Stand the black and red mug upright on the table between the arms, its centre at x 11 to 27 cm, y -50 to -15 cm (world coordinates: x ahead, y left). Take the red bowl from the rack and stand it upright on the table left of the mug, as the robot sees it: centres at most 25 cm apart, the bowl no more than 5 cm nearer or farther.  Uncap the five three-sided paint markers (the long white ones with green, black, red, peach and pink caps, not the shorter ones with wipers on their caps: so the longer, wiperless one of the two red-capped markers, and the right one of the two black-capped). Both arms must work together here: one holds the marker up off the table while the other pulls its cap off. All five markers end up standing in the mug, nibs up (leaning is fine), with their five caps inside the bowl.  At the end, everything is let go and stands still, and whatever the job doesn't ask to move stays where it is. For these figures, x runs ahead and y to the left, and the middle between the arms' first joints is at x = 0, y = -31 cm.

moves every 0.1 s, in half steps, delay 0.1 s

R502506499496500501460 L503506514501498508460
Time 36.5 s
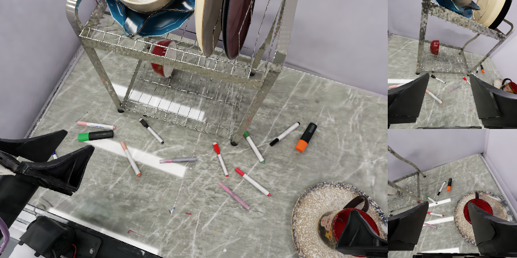C570 R585615251542519589585527454088 L446611291547498588581462456089

R506512498492500501460 L504510528503494514460
R509522496485500501471 L510522554506488528470
R512530498479500501500 L511524575512484538500
R507520497485500499500 L505512560514486531500
R507516495482498498500 L500508564519482533500
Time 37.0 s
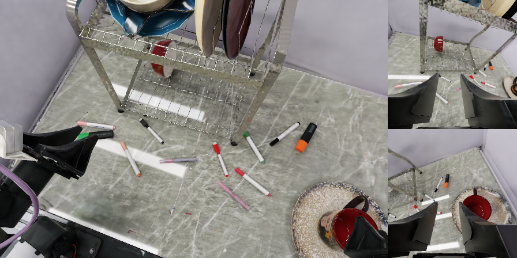C570 R586620251542527586583526451049 L449617298545507589586472459049

R510510492484498497500 L501500566522482537500
R514514491482498496500 L507506574525480544500
R515514490480498497500 L511516581523478549500
R512510491482496496500 L511518579523476549500
R513506489482494496500 L508510574525476548500
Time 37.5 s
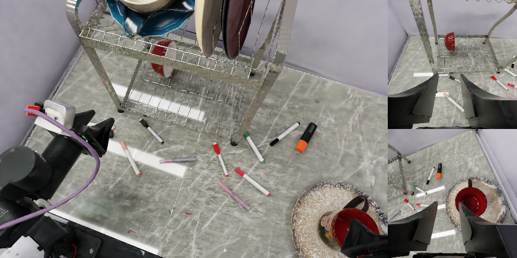C570 R589629249542541581582521446049 L453626310536516592593498464048

R513506489484494497500 L509504569526476548500
R513506489482494498500 L511498569526476548500
R511508489484494497500 L515494567526476548500
R514506491484492497500 L516486566526476546500
R515506488484494497500 L523472566529476543500
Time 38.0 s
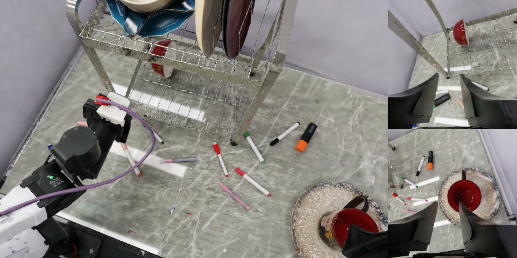C570 R592636247541553574581515444049 L458640322521523595590533472048

R517506487484494497500 L529462566531476542500
R515506490485492499500 L534464566531476542500
R517506489485492499500 L537470565529474543500
R519506489485492499500 L539472564528474541500
R519506489487492499500 L541472564526474541500
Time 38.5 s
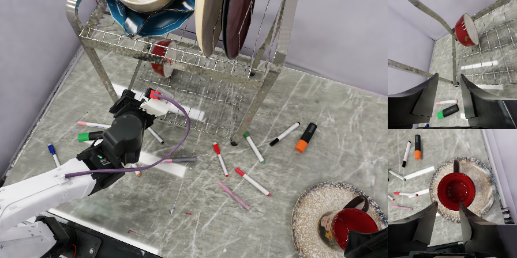C570 R595644244538565565581511442049 L466646333506520598576562482048

R521504488487492499500 L544472565524472542500
R523504487487492499500 L546474566524472542500
R526504488487490500500 L546478566522470543500
R526504488487490500500 L544484565521472544500
R519494495493490498500 L527476543516476530500
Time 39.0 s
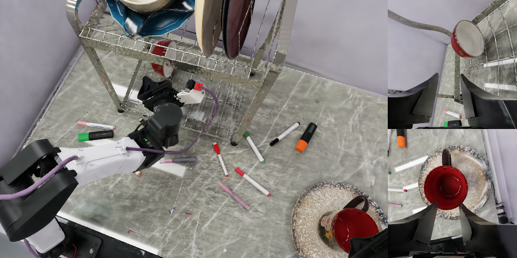C570 R600650240536574557581507441049 L477651346490510599555584496048

R518494496491490499500 L523474545513476529500
R518492496493492498500 L521472544512476527500
R520490497493492498500 L526472546513478523500
R519492495494494500500 L518484542507480525500
R518488496496492500500 L509484535505482524500
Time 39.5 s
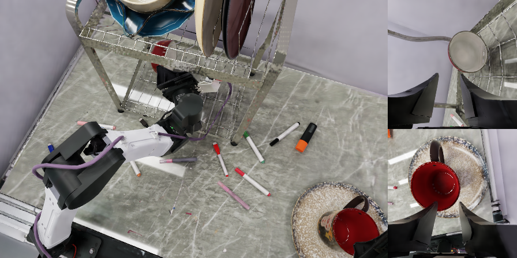C570 R603654237533580551581504442049 L484653356479502598536593506048

R516486498497494499500 L506478534507484519500
R515484501497494499500 L503476531507486514500
R511484502499492498500 L497478527504486511500
R512482504499494498500 L494478524504486509500
R510482503501494497500 L492476524505488507500
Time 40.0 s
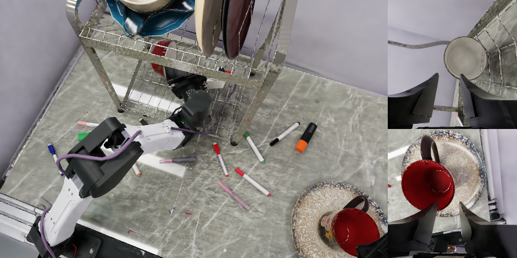C570 R605656235531583547582503442049 L487655361474498596524597509048

R510482503501494497500 L492478524505488507500
R511482502501494497500 L493484526505488507500
R510482505 L491484522505490507500
R508480505 L489482517503492503500
R505476509503494497500 L487478511504492500500
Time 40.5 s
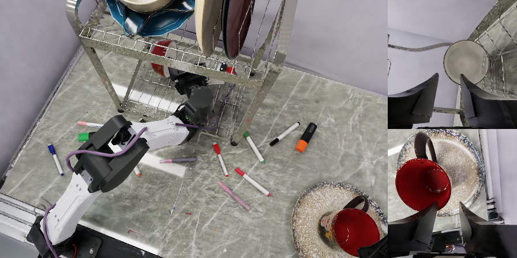C570 R606657234530584546582502443049 L488655364470496595518598510048

R505476509503496497500 L489474511506494498500
R505476509503496497500 L491476510505494496500
R505478509504496499500 L491478510505494496500
R503480507 L492482507503496497500
R500488504 L493490505
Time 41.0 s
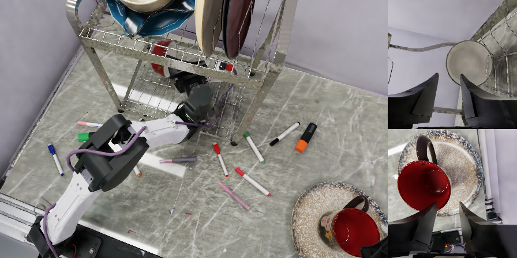C570 R607655235530583547582502443049 L487653365468494595517598512048

hold
hold
hold
hold
hold
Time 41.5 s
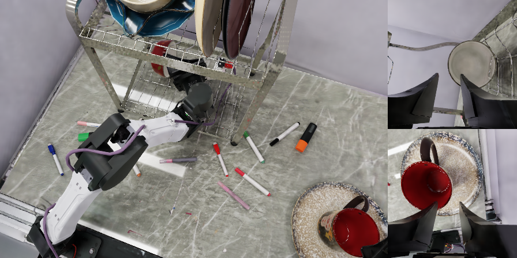C570 R607654235529583547583502444049 L486652365467494594518598512048

hold
R507512508 L496498512
R514524514 L488496526
R521538522 L481496541
R522544526 L478496551
R522546524 L483498551
R516544520 L493508543498506501500
R513538517 L502516533496508501500
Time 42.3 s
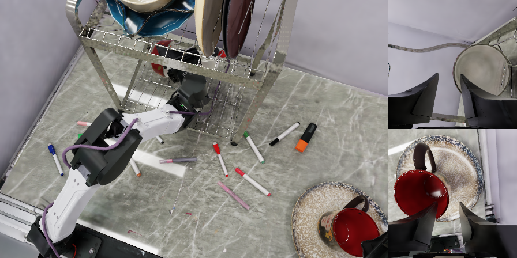C570 R610659238529583547583503444049 L481649371464493593518597514048

R510534515 L506516528498508501500
R507532514 L507514525498508501500
R505532513 L505512526500508500500
R502534512 L503512525499506498500
R502534510 L503510525499506498500
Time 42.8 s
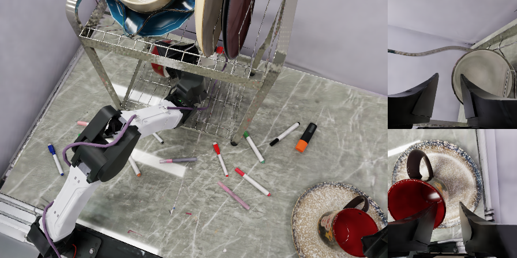C570 R613662240530583548583502445049 L480650375465494593517598513048

R498528507 L505512519497506499500
R496524506 L506512515497506499500
R495520504 L508512510499506498500
R493518503 L508512510499506498500
R492520501 L508510510499506498500
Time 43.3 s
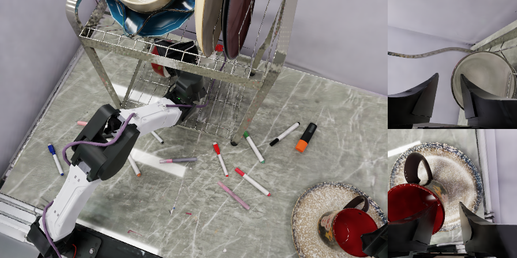C570 R614664241530582548583502445049 L480650377465494593517598512048

R491520499 L508510510499506498500
R493518498 L507510508
R497510499 L504508505
L501504504
hold
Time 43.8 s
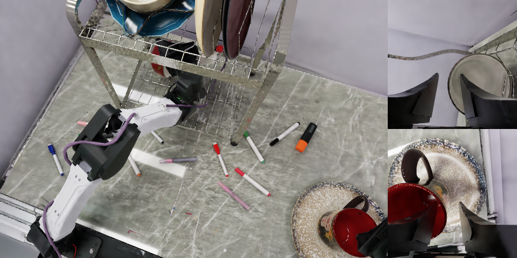C570 R613666241529583547583503444049 L481651378467495594518598511048

hold
hold
hold
hold
R497500499499500498460 L499498498500500500460
R499500498499500498460 L499498498500500500460
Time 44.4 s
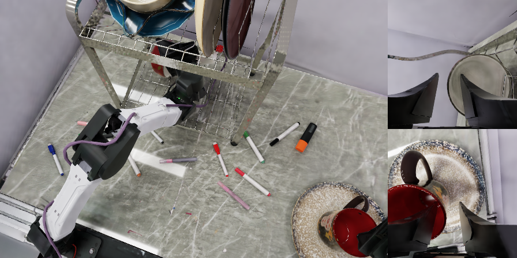C570 R613666241530583547583502444043 L481651378467495594518598511043

R500500500499500498464 L499500498500500500463
R502498499499500498491 L499498498500500500491
R503498497499500498493 L499498498502500499493
R504498499499500498494 L499498498502500499493
R504498499499500498494 L499498498502500499493
R502492499 L499488498
R502486499 L499478498
R502472499 L499456498
R502458499 L499436498
R494446500 L499416496
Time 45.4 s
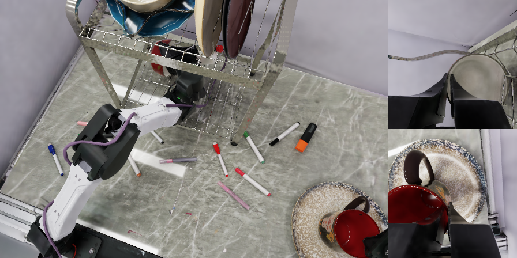C570 R613667242530583547583502444008 L481652378468495594517598511008

R485436506500498500494 L497396493
R463434520503496501494 L489390476505498496493
R442432534505496502494 L485388459509498495493
R423438540508498504494 L481404439509498495493
R413446537507500506494 L484428423505498496493
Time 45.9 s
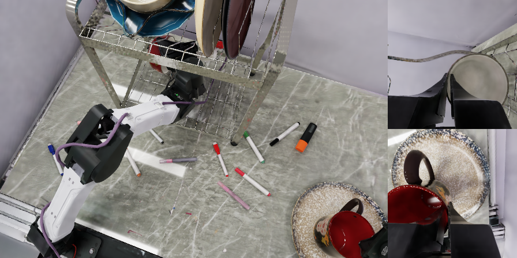C570 R606663241526587541584500446008 L480645376468496595516598509008

R434454529508504505494 L490446433505498496493
R441460526508508504494 L502448420507498495493
R445462523508510504494 L507444410509498495493
R439464525507508502494 L503440399509496495493
R433466525508506504494 L502436392510496492493
